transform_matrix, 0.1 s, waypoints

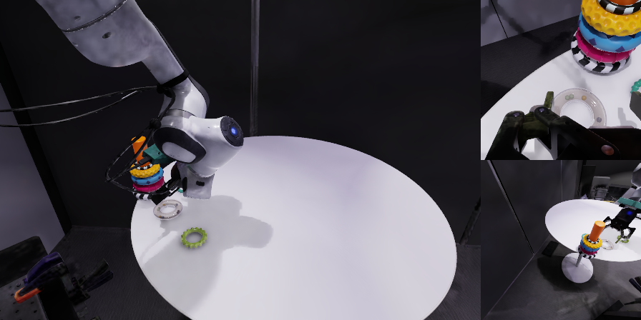R 502 138 60, -18 68 -71, 96 28 3, 87. Camera 205 -498 539, 59 64 -49, 72 -69 -2
matrix: -0.220 0.959 -0.176 0.502 0.677 0.281 0.681 0.138 0.703 0.031 -0.711 0.060; gripper: 0.087

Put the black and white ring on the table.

matrix: -0.206 0.958 -0.199 0.519 0.684 0.287 0.670 0.179 0.699 0.002 -0.715 0.119; gripper: 0.088
